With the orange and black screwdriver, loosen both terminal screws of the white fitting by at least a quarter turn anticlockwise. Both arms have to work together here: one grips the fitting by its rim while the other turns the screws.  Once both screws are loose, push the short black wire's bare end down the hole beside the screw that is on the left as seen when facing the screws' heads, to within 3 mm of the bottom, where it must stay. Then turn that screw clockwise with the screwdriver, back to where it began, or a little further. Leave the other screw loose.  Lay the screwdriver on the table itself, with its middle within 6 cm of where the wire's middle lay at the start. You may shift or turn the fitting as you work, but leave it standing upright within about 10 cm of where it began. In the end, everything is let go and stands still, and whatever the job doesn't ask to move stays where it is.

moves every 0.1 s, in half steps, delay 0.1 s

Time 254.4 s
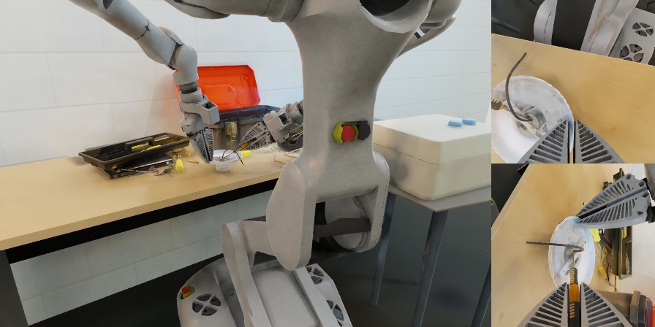C520 R497582520423556530452417530014e634487489 L469590508521597515435526429006e428458427

R500504500
R502504498
R502504498
R502504498
R500504498
hold
R500502498
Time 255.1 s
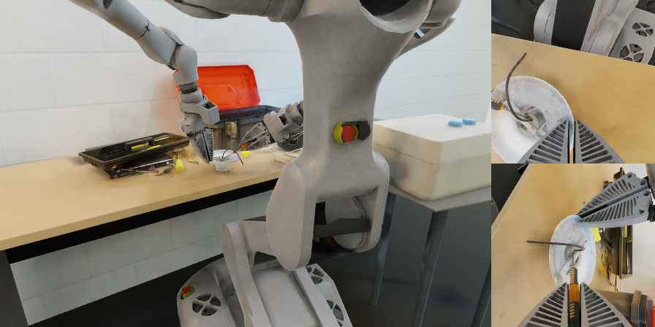C520 R496582521423556530452417530014e634488489 L469590508521597515435525429006e428458427

R499500496
hold
R497500496
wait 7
R500500500498502498490
R500500500494504499490
R500500500486508498490
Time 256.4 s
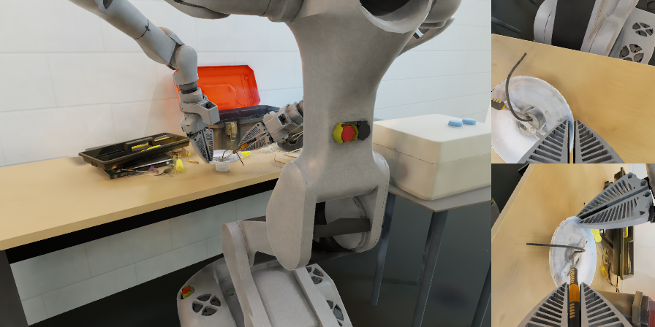C520 R496582520423557530452418531014e633487489 L469590508521597515435525429006e428458427

R502500502479512497490
R502500502475514495490
R502500502475514495490
R502500502475512495490
R502502502475512497490
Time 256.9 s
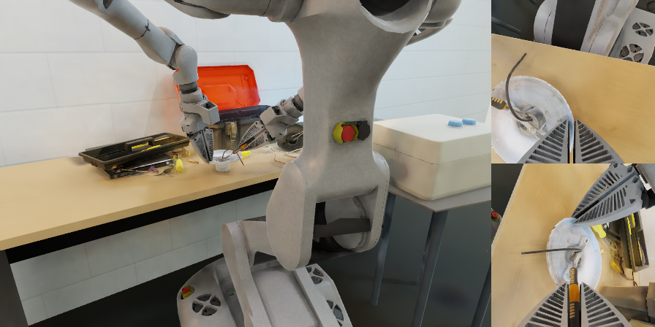C520 R496583520429565525454429553014e632487490 L469590508521597515435525429006e428458427

R502500502484510498490
R502500502492506497490
hold
hold
hold
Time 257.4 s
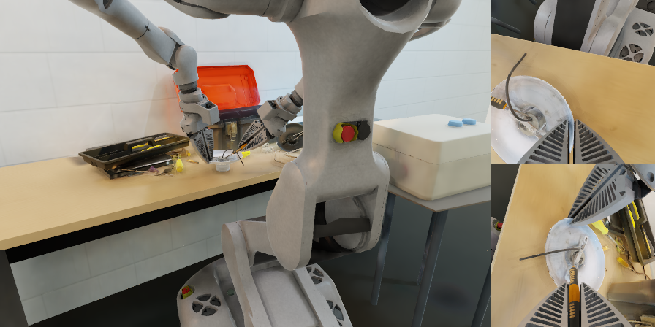C520 R496583520431568523456434561014e631486491 L469590508521597515435525429006e428458427

R501500504
hold
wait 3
R502500502496502501490
R502500502494504499490
R502500500486508498490
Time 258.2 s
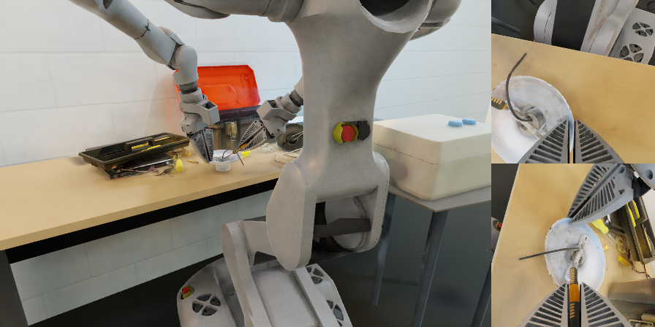C520 R496583520431569523456435562014e630486491 L469590508521597515435525429006e428458427

R500500500479512497490
R500502500477514495490
R500502500475514495490
R500500498475514495490
R498500498477514495490
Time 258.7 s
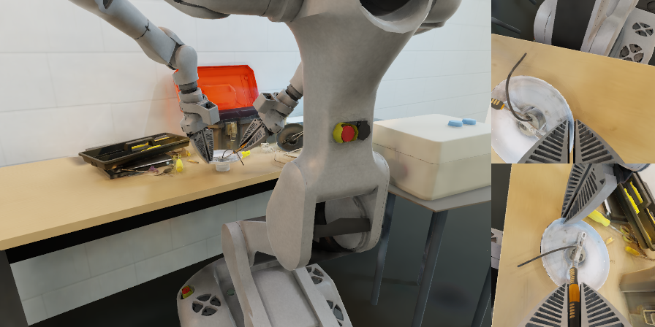C520 R497583520437576516463452580014e628486493 L469590508521597515435525429006e428458427

R498502498484510498490
R498502498490504499490e496510501
hold
hold
hold
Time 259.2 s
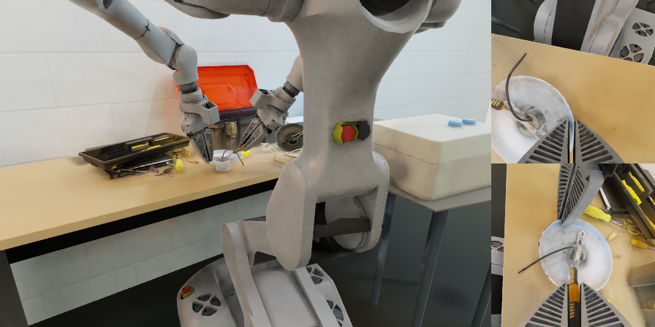C520 R497583520439578512466460585014e626486494 L469590508521597515435525429006e428458427

hold
hold
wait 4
R500500500498502500490
R500500500494504499490
R500500500485510496490
